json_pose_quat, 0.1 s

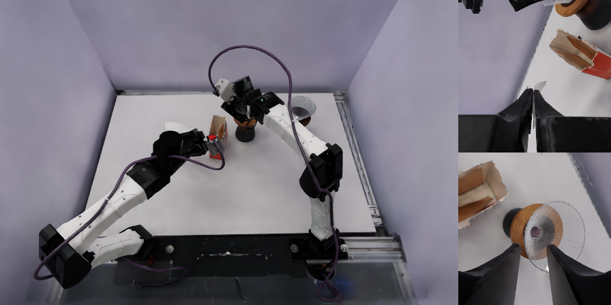R 459 -35 218, 65 30 -70, 70 -58 41, 30. L 315 114 281, 83 -49 -28, -49 -38 -78, 1. Camera -164 13 953, 51 -1 -86, -1 -100 0
{"right": {"position": [0.459, -0.035, 0.218], "rotation": [0.036, 0.799, 0.458, 0.388], "gripper": 0.030}, "left": {"position": [0.315, 0.114, 0.281], "rotation": [0.126, -0.589, 0.543, -0.585], "gripper": 0.001}}

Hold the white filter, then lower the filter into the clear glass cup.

{"right": {"position": [0.439, -0.028, 0.246], "rotation": [0.009, 0.754, 0.499, 0.427]}, "left": {"gripper": 0.000}}
